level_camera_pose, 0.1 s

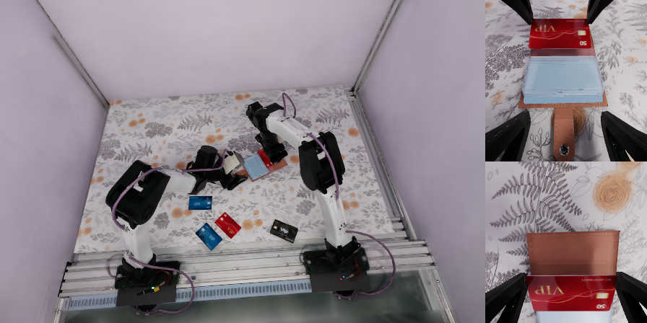R 98 865 532, 18 98 8, 45 -1 -89, 84. L -27 884 462, 75 56 36, 45 -2 -89, 71. Camera 912, -2 87 50, 100 2 0
R525716383518598508545499411084 L493721365575556536545498411071

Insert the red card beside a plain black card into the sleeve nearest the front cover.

R525717382518598507543498410070 L493721365575556536545498411070
